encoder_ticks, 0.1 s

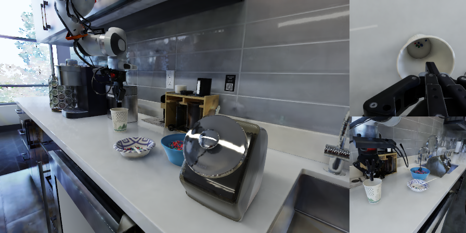R joints 4 24 16 -94 -7 117 47, 634 213 133, -1 0 -100, 43 90 0, 1. Camera -6 -442 280, 86 46 -22, 48 -88 3
2099,2316,2235,982,1969,3376,2586,1

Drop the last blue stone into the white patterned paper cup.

2097,2312,2235,976,1969,3376,2584,0
